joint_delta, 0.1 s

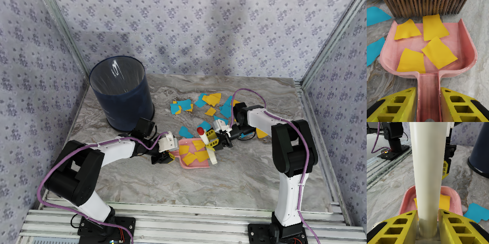R joints 15 121 81 -57 -72 -98, 311 -53 103, -29 90 -32, 95 31 1, 23. L joints -23 94 44 -11 37 47, 281 90 42, 13 -69 -71, -98 -20 1, 25. Camera -105 16 884, 55 3 -84, 5 -100 -1

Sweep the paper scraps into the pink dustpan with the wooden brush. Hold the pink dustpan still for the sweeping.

R506513506466505473477 L498498504496500496475
